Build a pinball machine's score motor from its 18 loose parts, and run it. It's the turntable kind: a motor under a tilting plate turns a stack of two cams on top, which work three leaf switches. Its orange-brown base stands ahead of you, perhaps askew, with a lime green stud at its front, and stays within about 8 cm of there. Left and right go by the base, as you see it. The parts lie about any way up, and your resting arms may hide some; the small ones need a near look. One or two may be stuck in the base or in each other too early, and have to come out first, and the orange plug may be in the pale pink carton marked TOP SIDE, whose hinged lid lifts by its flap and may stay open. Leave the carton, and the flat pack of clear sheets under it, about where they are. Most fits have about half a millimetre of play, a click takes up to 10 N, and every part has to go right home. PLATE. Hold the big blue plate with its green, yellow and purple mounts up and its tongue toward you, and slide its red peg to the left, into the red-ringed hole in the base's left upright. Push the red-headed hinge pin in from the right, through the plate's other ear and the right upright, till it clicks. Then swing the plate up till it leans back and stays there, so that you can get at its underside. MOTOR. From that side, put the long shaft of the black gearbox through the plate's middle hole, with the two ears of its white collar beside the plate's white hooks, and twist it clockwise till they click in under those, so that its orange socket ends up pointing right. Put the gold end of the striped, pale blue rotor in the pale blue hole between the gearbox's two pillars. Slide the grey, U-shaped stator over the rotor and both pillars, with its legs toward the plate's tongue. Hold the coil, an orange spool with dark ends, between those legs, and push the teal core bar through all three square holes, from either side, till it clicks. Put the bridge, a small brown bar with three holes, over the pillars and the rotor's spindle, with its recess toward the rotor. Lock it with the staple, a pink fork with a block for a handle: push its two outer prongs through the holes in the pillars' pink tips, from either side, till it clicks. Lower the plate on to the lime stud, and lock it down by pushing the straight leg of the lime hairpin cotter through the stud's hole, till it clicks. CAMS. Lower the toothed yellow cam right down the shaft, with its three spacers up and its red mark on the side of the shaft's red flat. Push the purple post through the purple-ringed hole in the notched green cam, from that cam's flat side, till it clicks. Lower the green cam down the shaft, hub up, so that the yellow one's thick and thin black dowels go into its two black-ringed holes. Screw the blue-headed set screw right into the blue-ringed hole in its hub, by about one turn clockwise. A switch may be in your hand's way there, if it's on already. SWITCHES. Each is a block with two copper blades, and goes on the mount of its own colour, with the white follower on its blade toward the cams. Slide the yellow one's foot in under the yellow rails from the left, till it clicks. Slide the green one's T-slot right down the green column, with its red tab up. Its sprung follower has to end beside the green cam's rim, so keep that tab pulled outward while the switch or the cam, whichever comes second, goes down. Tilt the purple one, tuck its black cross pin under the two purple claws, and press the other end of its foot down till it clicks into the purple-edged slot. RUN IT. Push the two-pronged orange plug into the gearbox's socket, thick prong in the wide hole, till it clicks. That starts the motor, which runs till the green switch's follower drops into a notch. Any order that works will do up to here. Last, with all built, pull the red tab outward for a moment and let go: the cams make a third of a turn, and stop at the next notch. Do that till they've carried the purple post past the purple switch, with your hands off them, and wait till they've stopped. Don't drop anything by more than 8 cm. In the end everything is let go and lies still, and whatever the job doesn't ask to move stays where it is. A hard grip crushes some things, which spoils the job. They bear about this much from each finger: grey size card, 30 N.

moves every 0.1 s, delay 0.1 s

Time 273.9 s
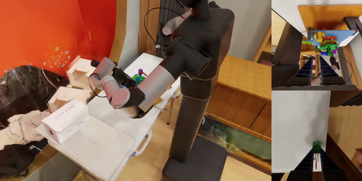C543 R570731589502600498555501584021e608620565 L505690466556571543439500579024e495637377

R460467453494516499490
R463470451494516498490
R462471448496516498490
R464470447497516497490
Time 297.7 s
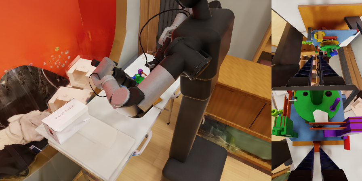C543 R527716503461586468438501579024e589616564 L505690466556571542440500580024e494637378

R504503503
R504503504
R504503503
R503503503
R502502501
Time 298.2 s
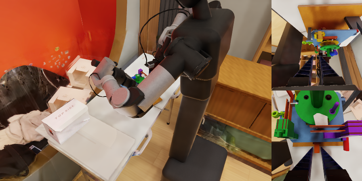C543 R527716503461586468438500579029e589616564 L505690466556571542440500580024e494637378

R502501501
hold
hold
hold
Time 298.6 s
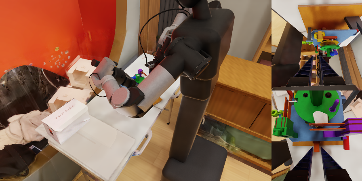C543 R527716503461587469438501579029e589616564 L505690466556571542440500580024e494638378

hold
R504492502 L502503501
R507484505 L505507503
R512475511 L509512507
R517470514 L512515508
R517473514 L512514507
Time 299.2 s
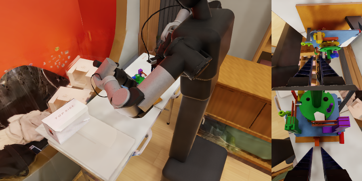C543 R532709506461587469439501579029e594610566 L507693468556571543440499580024e495639379

R516478512 L511512506
R512484509 L508508504
R508489506 L506506503
R503494502 L503504502
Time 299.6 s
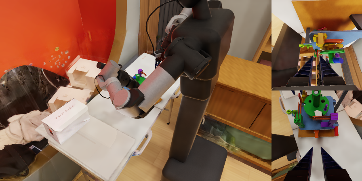C543 R538701511461587469439501579029e602600568 L510697470556571542440500580024e496642380

R500498500 L502502500
R499499499
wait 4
L503500498
L505500496
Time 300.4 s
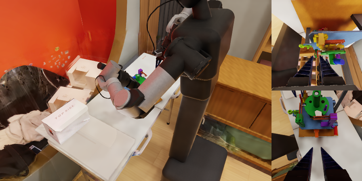C543 R539701511461587469439501579029e604599568 L511698470556571542440500580024e497642380

L508500493
L509500491
L503500496
L495500503
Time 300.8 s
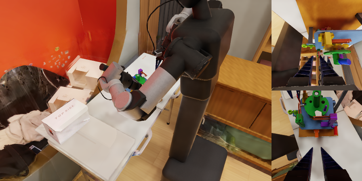C543 R539701511461587469438501579029e604599568 L514698468556571543439500580024e498642377

L491496503
L492493500
L491491497
L490489495
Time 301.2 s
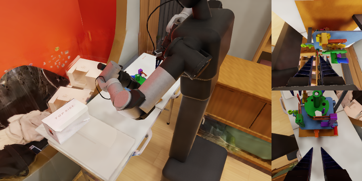C543 R539701511461587469438501579029e604599568 L511697468556571542439500580024e497641378

L490488494
L491488494
L489484492
L486480490
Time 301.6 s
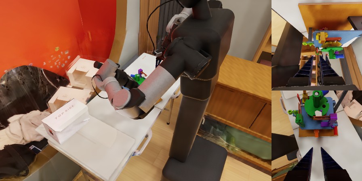C543 R539700511461587469438501579029e604599568 L507692466556571542439501579024e496638377

L484478490
L484478490
L486481491
L488484492
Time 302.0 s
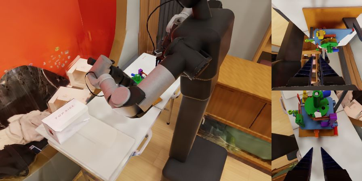C543 R539700511461587469438501579029e604599568 L502684461556571542439501580024e494633375

L491488495
L493491497
L497495498
L499498499
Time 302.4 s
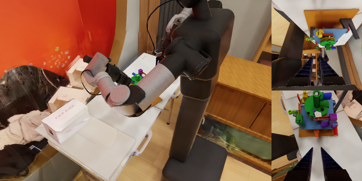C543 R539700511461587469438501579029e604599568 L499680460556571542439500579024e493631374

hold
hold
hold
hold
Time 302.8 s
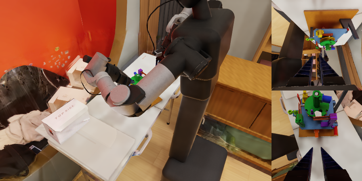C543 R539700511461587469438501579029e604599568 L499680459556571542439500579024e493631374

hold
hold
hold
hold
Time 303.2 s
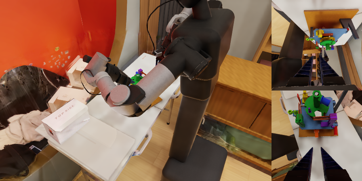C543 R539700511461587469438501579029e604599568 L499679459556571542439500580024e493631374

hold
hold
hold
hold
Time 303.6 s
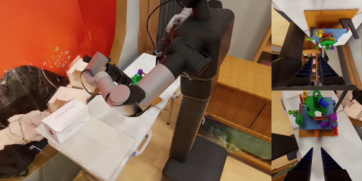C543 R539700511461587469438501579029e604599568 L499679459556571542440500580024e493631374

hold
hold
hold
hold
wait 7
done
